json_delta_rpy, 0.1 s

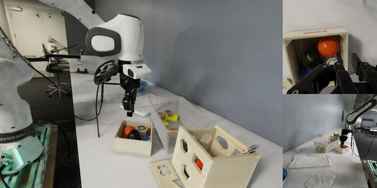R 410 -142 113, 8 10 -99, 59 80 12, 23. Camera 207 -627 374, 43 84 -33, 90 -44 5

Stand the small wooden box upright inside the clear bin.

{"arm": {"position": {"x": 3.0, "y": 1.4, "z": 0.0}, "rotation": {"roll": -0.6, "pitch": 0.1, "yaw": 0.3}, "grip": 0.27}}
